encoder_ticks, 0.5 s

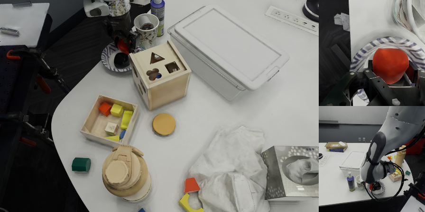R joints 50 48 -16 -126 56 167 108, 431 212 48, -1 0 -100, 83 -56 0, 59. Camera 530 -327 612, 2 46 -89, 100 -6 0
2619,2595,1869,618,2680,3944,3276,59

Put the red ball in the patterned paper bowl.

2616,2603,1871,627,2682,3945,3273,74
